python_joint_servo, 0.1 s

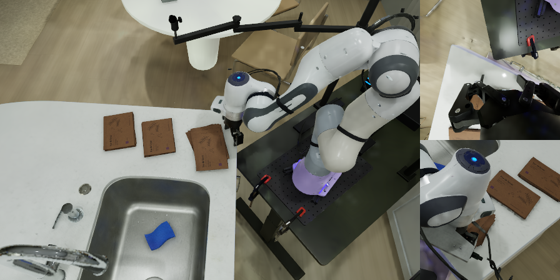R joints -40 -22 -19 -161 -11 142 -36, 195 -304 2, 1 0 -100, 25 97 0, 88. Camera 681 196 1039, -33 -44 -84, -81 59 1
arm.servo_j([-0.703, -0.381, -0.334, -2.816, -0.188, 2.473, -0.629])
arm.gripper.move(0.088)

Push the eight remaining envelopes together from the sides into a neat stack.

arm.servo_j([-0.698, -0.369, -0.333, -2.802, -0.183, 2.468, -0.629])
